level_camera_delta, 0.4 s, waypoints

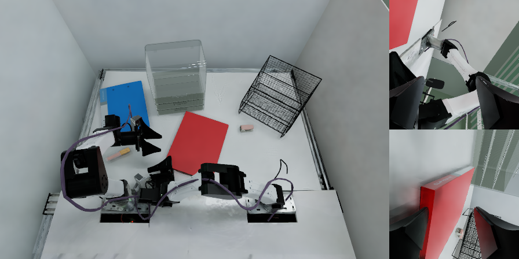R -115 923 329, -15 36 92, -6 -93 36, 62. L -149 795 375, 95 22 20, 14 -93 34, 71. Camera 965, 0 88 48, 100 0 0

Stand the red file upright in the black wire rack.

R498499508500500500501 L500500500500500500499
